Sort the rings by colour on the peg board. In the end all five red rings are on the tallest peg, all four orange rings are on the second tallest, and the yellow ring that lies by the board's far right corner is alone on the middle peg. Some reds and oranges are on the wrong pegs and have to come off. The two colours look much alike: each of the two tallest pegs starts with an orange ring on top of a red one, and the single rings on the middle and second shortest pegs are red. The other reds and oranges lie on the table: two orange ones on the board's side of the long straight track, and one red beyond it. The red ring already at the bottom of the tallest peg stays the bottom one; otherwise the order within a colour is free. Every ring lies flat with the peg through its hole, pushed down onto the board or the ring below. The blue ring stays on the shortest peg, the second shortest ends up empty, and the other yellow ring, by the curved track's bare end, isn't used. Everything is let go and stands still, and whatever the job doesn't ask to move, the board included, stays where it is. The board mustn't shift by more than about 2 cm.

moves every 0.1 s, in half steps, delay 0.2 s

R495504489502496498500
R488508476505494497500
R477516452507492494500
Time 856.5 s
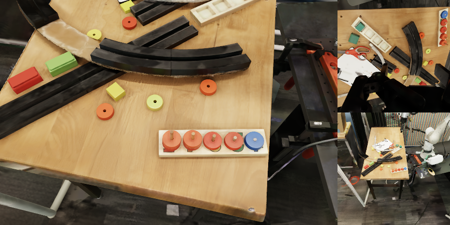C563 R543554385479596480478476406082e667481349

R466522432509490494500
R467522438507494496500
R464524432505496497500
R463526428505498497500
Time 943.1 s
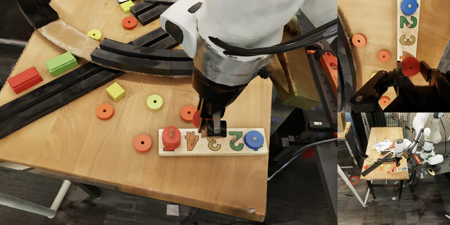C563 R512613304497600501499501400035e602476338

R455518490499496494490
R465520492497496495490
R475522491497496495490
R480522494499496494490
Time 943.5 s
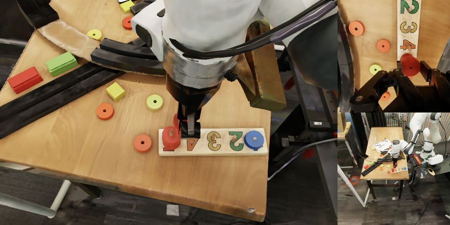C563 R504614304498600501499501400035e595479337

R482522494497496497490
R484518493497496497490
R488520494497494497490
R490522494497494497490
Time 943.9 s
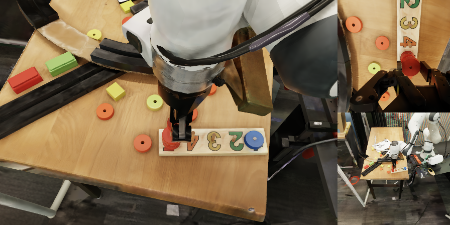C563 R502617304498600501499501400035e592481336

R492518494
R492514494
R490510494
R490506494
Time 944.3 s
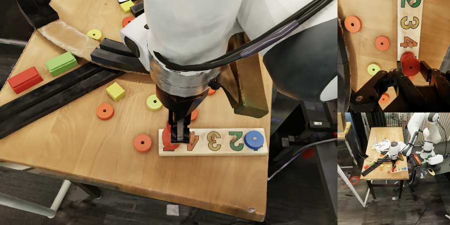C563 R502619304500600501499501400035e590482336

R492506494
R494504493
R498504492
R501502494
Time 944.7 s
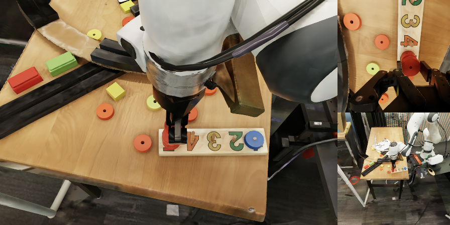C563 R501619304500600500501500400035e589482335

R501500496
hold
hold
hold
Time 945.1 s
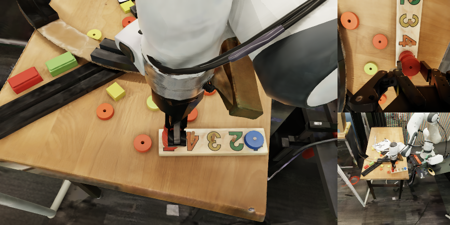C563 R500620303500600500501500400035e588483335

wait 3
R498498498
R495500497
R495500497
R498500498
R498504498
R500504498
R500506498
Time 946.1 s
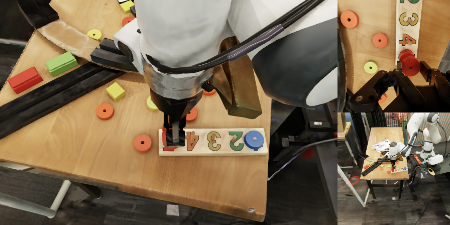C563 R500620303500600500501500400035e588483335

R500506498
R498508498
R498508498
R498506498
R498506498
R498504498
R498504498
R498506498
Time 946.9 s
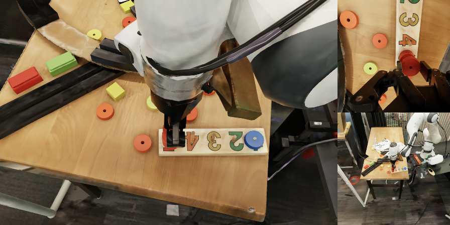C563 R500620303500600500501500400035e588483335

R498506498
R498506500
R498504500
R498504500
R498504500
R498510500
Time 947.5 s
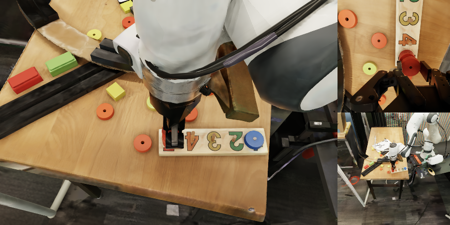C563 R500621302500600500501500400035e587483334

R498514498
R498514500
R500514500
R500514502
